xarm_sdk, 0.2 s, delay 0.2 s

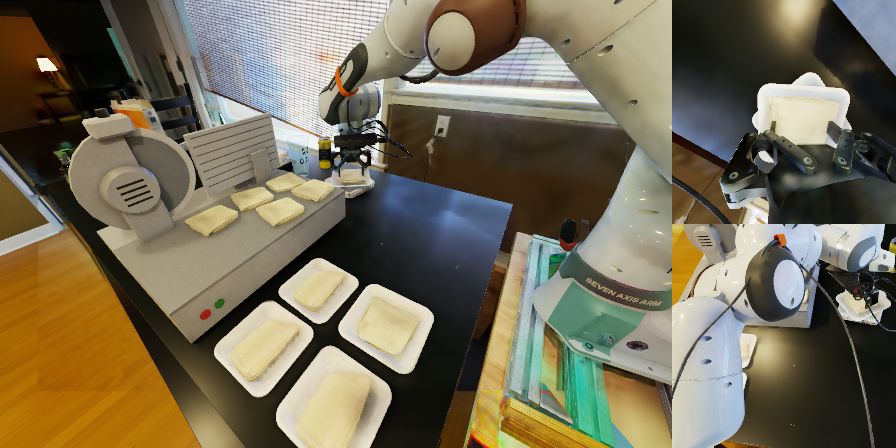R 673 -216 62, -4 2 -100, 79 62 -1, 84. Camera 198 494 473, 50 -63 -59, -80 -60 -4
arm.set_servo_cartesian([672.6, -215.5, 61.9, -179.3, -2.4, 128.2])
arm.set_gripper_position(809)

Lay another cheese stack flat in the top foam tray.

arm.set_servo_cartesian([678.0, -219.7, 47.5, -179.3, -0.9, 128.4])
arm.set_gripper_position(803)
